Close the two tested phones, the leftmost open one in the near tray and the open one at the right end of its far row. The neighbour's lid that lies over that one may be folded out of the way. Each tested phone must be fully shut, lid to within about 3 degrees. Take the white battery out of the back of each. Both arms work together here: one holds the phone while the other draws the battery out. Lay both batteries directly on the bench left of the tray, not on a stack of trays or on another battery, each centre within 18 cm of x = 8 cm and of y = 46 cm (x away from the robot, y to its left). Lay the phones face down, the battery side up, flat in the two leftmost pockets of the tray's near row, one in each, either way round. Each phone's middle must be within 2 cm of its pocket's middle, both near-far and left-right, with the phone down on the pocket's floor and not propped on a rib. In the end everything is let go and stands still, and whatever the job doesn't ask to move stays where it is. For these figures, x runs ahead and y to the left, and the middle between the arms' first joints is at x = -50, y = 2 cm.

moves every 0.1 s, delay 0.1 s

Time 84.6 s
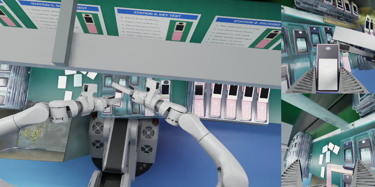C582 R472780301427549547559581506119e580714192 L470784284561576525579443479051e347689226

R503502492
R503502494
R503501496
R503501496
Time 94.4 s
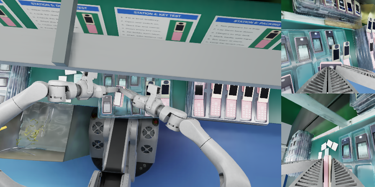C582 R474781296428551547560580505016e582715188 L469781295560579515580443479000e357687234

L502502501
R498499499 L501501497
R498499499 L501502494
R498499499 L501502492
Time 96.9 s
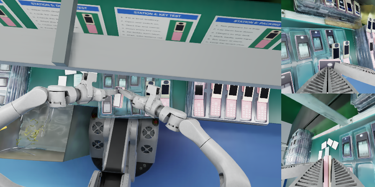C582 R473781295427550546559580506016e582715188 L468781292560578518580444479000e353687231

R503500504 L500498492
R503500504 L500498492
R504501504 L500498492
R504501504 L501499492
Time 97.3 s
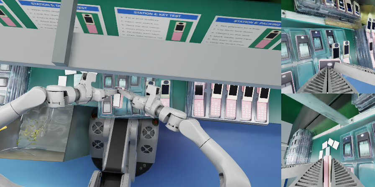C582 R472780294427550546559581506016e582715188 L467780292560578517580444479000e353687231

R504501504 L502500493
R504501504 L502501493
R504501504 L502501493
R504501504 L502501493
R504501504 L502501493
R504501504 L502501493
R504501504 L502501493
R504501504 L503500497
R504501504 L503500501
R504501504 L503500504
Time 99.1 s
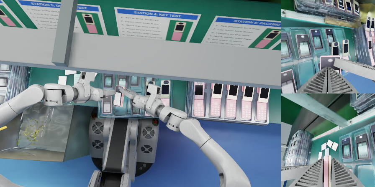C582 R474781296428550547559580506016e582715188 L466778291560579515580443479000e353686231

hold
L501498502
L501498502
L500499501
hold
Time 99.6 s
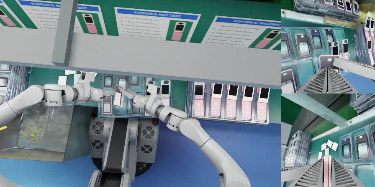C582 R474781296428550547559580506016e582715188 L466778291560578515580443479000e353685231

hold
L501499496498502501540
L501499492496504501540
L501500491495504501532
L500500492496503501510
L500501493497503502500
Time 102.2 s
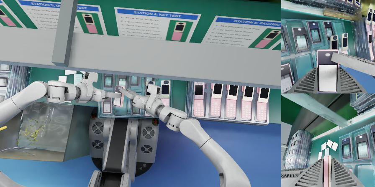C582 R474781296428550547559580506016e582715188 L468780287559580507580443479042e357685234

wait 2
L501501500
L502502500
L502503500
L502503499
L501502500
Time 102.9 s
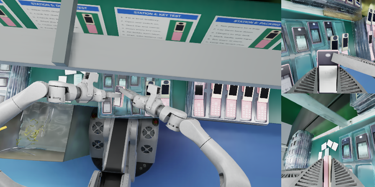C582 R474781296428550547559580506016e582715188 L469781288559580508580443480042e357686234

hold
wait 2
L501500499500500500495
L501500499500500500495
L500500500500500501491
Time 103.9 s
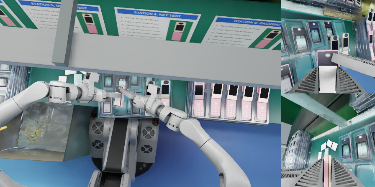C582 R474781296428551547560580505016e582715188 L469781288559580508580443479038e357686234

L499500500500500500506
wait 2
L498497500
L495494500
L489486499
L485480499
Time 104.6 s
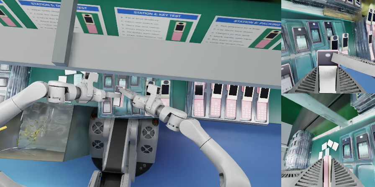C582 R473780296427550547559580506016e582715188 L467779287559580508580443480038e356685233

L476483501500500502500
L467489504499500504500
L475494504499499503500
L476502505500499504500
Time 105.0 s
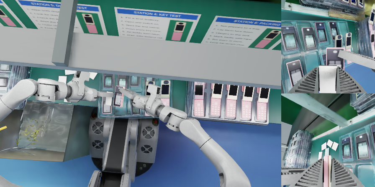C582 R474781296427550547559580506016e582715188 L458775288556583507582446480038e353682230

L471509504500499505500
L467511506499499506500
L466511506499499506500
L466511507499499507500
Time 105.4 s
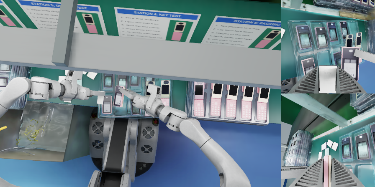C582 R474781296428550547559580506016e582715188 L445779290549587507586453482038e352682229

L466511506499499507500
L467511506500499506500
L466512506500499506500
L466512506499499507500
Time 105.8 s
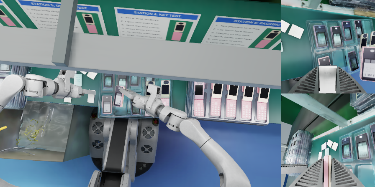C582 R474781296428550547559580506016e582715188 L431784292541591507591461484038e351682228

L466512506499499507500
L467511506499499507500
L468511506499499506500
L467511506499500506500
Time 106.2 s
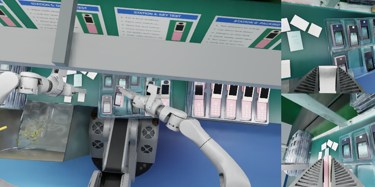C582 R474781296428550547559580506016e582715188 L419789294532594506594469486038e352682229

L466513505499500506500
L469513504499499506500
L469513504499499506500e505497504
L467513505499499507500e507496505
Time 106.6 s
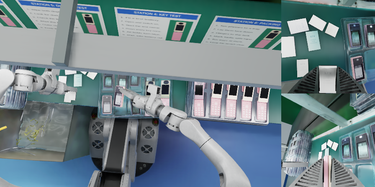C582 R474781296428550547559580506016e582715188 L403796296522597504597478488038e353683230

L470507508500499506500
L469509507499500506500
L467512505499500506500
L470512505499499506500
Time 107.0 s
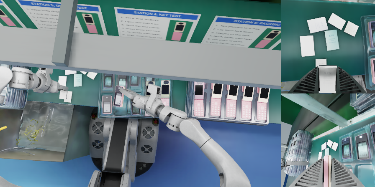C582 R474781296428550547559580506016e582715188 L389800299513599504599488489038e355683232

L471512505499499506500
L470514505499499506500
L474513504499500505500
L475517503499500504500
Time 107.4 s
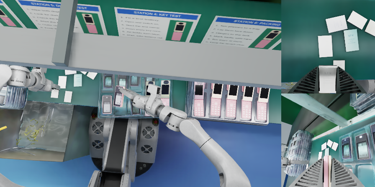C582 R474781296428550547559580506016e582715188 L376805301504600503599496490038e357685234

L476521503499499504500e510505509
L483517501e510501508
L489515507
L491518507
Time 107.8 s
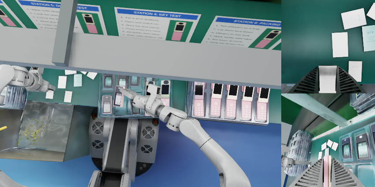C582 R474781296428550547559580506016e582715188 L368813302500600502600500491038e359688236

L492519502
L496516502
L498514502e509502507
L498513502e510501507
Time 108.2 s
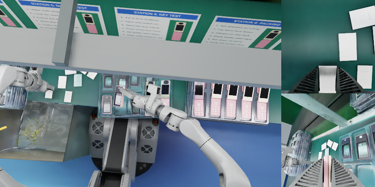C582 R474781296428550547559580506016e582715188 L364821301500600501600500491038e361690238

L501505508
L500505506
L499505502
L500505501
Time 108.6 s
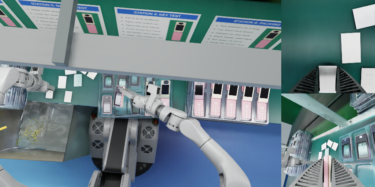C582 R474781296428550547559580506016e582715188 L364823303500600502600500491038e363691239

L501505501
L500506501e508499505
L500506501e509499506
L505500508
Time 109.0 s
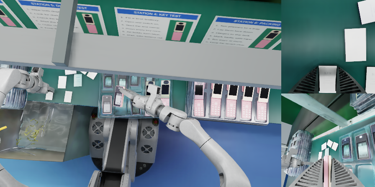C582 R474781296428550547559580506016e582715188 L363826302500600502600500491038e364691240

L505499506
L503500502
L502500501
L502500501
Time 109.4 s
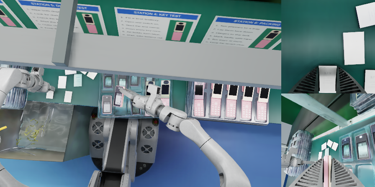C582 R474781296428550547559580506016e582715188 L363826303500600502600500491038e365691240

L502500501
L502500501
hold
L501500501500500501525
L501500501500500501525
L500500500500500500516
hold
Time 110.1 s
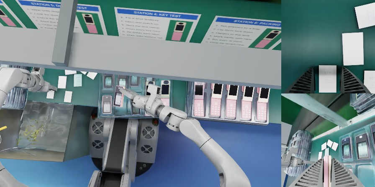C582 R474781296428550547559580506016e582715188 L364826303500600502600500491060e365691240

hold
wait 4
L500488500
L501476500
L509458500
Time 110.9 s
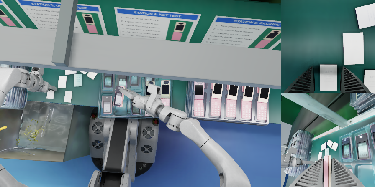C582 R474781296428550547559580506016e582715188 L363824303499600503600501491061e364689240

L513447500
L524448498502501497500
L534454496504501495500
L536467494504500494500
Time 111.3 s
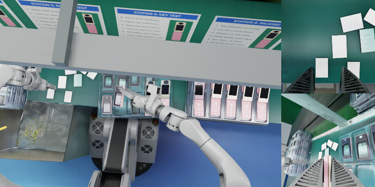C582 R474781296428550547559580506016e582715188 L373804301503600504600498491061e360679234

L535477496505499493500e485483481
L534483495505499493500
L523487500504500496500
L523489498503500496500
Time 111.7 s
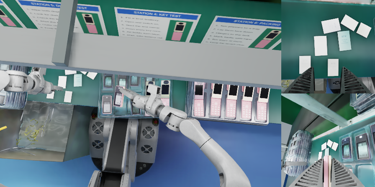C582 R474781296428550547559580506016e582715188 L385797299510599510599491491061e354674227

L530489494504500495500
L536487493505500493500
L522491496503500495500
L522491496503499496500
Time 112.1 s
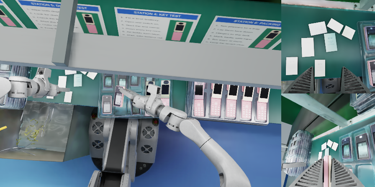C582 R474781296428550547559580506016e582715188 L395794297517598514598484490061e350673222

L530489495504499495500
L537487493504500493500
L522491495502500495500
L523491496503500495500
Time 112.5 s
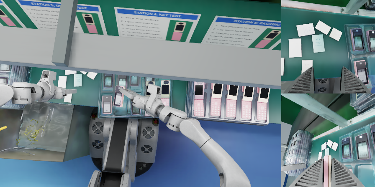C582 R474781296428550547559580506016e582715188 L406790294523596518597479490061e346673219

L531488495504499494500
L537486493504499493500
L523490497503500496500
L523490497503500496500
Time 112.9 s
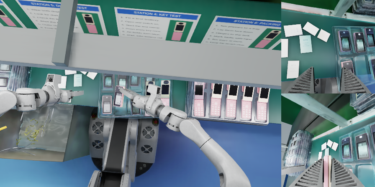C582 R474781296428550547559580506016e582715188 L416787292529593523596472489061e344674216

L530488495504500494500
L537486493505500493500
L523490496503500496500
L522490496503500496500
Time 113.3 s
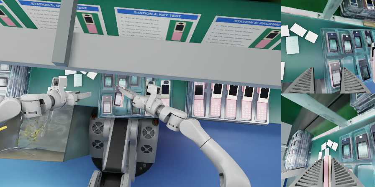C582 R474781296428550547559580506016e582715188 L427783290535589527593467488061e342675214

L530488495504499494500
L537486493505500493500
L523491496503500496500
L523492496502500496500
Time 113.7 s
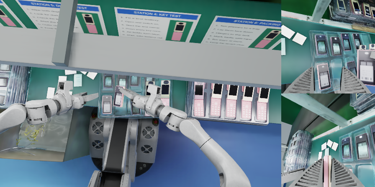C582 R474781296428550547559580506016e582715188 L438780288541585532591461487061e341676213

L530489495504500494500
L537487491504500493500
L538491491505500493500
L539494492505500492500
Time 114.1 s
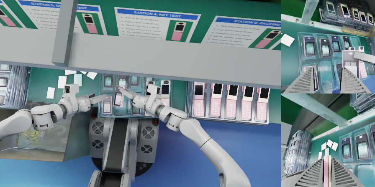C582 R474781296428550547559580506016e582715188 L450775286548580537588455485061e341677214

L534497491504500493500
L527504493504500493500
L523509494505501493500
L519513493503500494500
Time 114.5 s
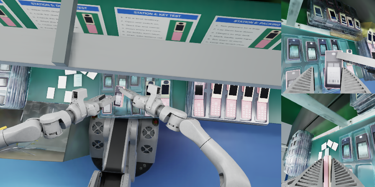C582 R474781296428550547559580506016e582715188 L462776284555571543583447481061e342679216

L515510494502500495500
L511507495501500497500
L508507498
L507506500
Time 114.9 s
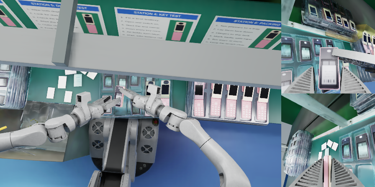C582 R474781296428550547559580506016e582715188 L466779283558568545581444480061e343683219

L506505501
L506503502501500499500
L506503502
L505503501e506496507
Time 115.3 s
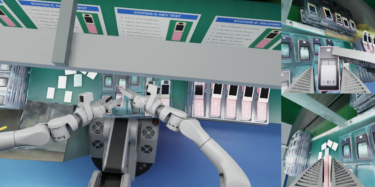C582 R474781296428550547559580506016e582715188 L467781283558568545580444480061e345683222

L505503501e507495507
L504501503
L503501501
hold
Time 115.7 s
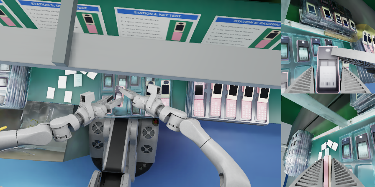C582 R474781296428550547559580506016e582715188 L469782284558567545580444480061e347682224

hold
hold
hold
L501500500500500499493
L500500500500500499493
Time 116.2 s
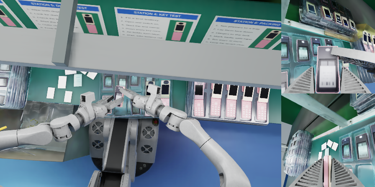C582 R474781296428550547559580506016e582715188 L469782284559567545580443480058e347682224

L499500501500500500486
L500500500500501500486
L501499499500501500486
L500499499500500500486
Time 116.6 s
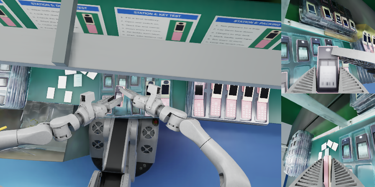C582 R474781296428550547559580506016e582715188 L469782284559567545580443480050e347683224

L500499499500500500493
L501499500500500500493
L501500500500500500493
hold
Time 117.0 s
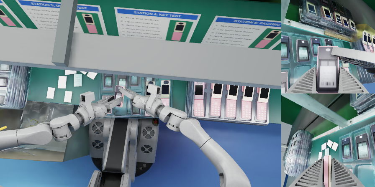C582 R474781296428550547559580506016e582715188 L469782284559567545580443480050e347683224

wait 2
R499500500500500500540
R500500500500500500540
R500500500500500500540
R500500500500500500517
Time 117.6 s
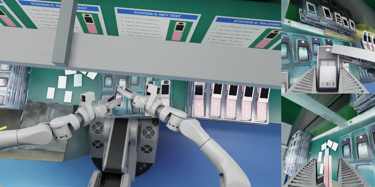C582 R474781296428550547559580506053e582715188 L469782284559567545580443480050e347682224

R500500500500500500508
hold
hold
hold
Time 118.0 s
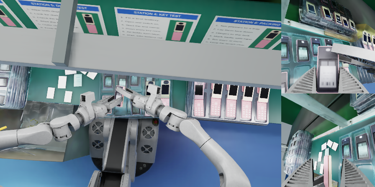C582 R474781296428550547559580506065e582714186 L469782284559567545580443480050e348682224

hold
R508494494
R517488489
R527485487 L500511499499498507490
R532484488 L501522498497495515490
R520489493 L503516497498497511490
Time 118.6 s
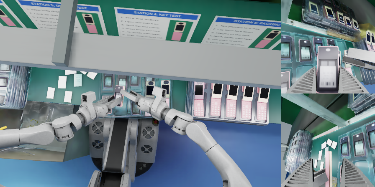C582 R482776291428551547559580505065e584714180 L469786284550573546586451485050e352681228

R522492496 L504515496499499510490
R530494496 L500518499498497512490
R535494498 L502519499498496512490
R536495498 L501520498498496512490
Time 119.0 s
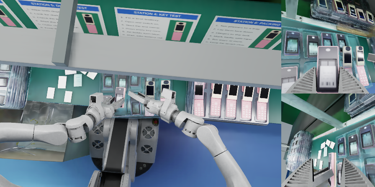C582 R492776287427551546559581504065e584712174 L470792284537581546593464489050e367677238

R537483504 L501521497498496513490
R537474510505500500500 L502520497498497513490e552488516
R522480509504500500500 L502527495497496515490e564491515
R508490506 L502527497498496517490
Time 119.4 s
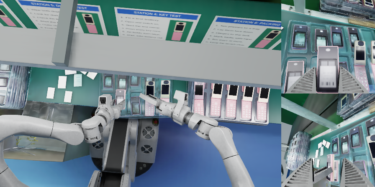C582 R504773287427550546559581505065e584709171 L470800282521587544598478496050e382676244

R501498501 L503519497499498512490
L502518494499499507490
L499517494500498505490e528501501
Re500491501 L499517494500498505490e527500500
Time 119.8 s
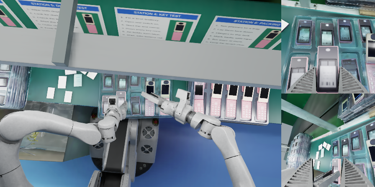C582 R505771288427550547559581506065e584707171 L470809279505590543600494501050e400677247

Re500489502 L499511497500500504490
R501490507 L498510498500500503490
R500498501 L496510497499499503490
R500504498 L497508498
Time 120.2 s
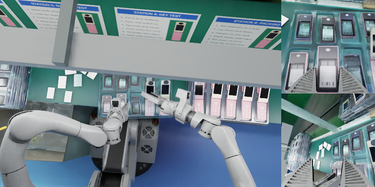C582 R505771288427550547559580506065e585706171 L470813278502590543600498501050e407678247

R500503498 L497506499500499502490e511499499
L497506499e512498498
Re500492501 L499504501501500502490
Re500492502 L498504501
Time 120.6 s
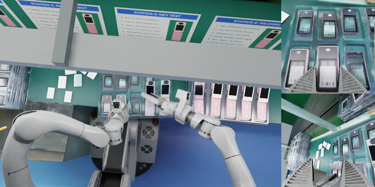C582 R505773287427550546559581505065e585705171 L470815277500591542600499502050e410679247

R501496503 L497504500500499502490
L496503500
R500502499 L498501501
R500502499 L498500502
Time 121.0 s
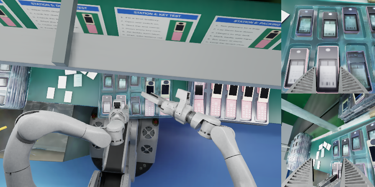C582 R505771288427550547559580506065e585704172 L470816277499591542600501502050e412679246

L498500501
hold
hold
hold
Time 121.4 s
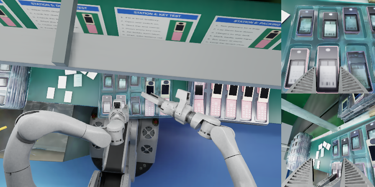C582 R505772288427550547559580506065e585704172 L470816277498591542600501502050e412679246

hold
L500504501
L500509500
L500511499
L501509500
